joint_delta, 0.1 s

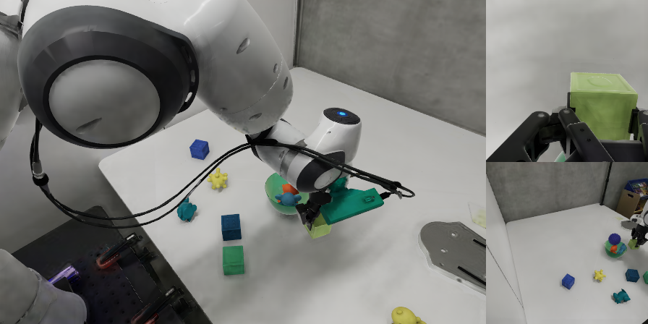R joints -27 47 10 -103 -15 148 -73, 606 -194 86, -1 -1 -100, -92 40 0, 48. Camera 182 -400 725, 47 56 -68, 73 -68 -5

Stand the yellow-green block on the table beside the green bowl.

R512599497605496495485459
